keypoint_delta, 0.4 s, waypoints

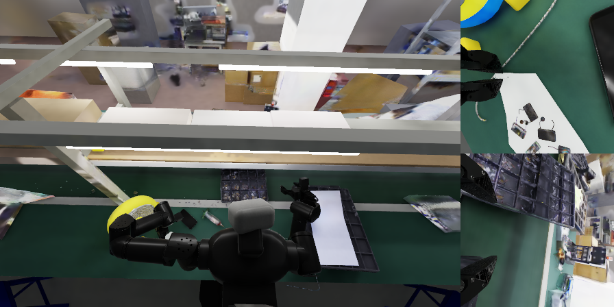R 417 1081 589, -21 59 78, 97 1 25, 92. L -447 1287 278, -27 94 -20, 60 0 -80, 8. Camera 1307, 1 78 62, 100 -2 0

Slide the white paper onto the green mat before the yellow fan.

L477500503493499507504499493
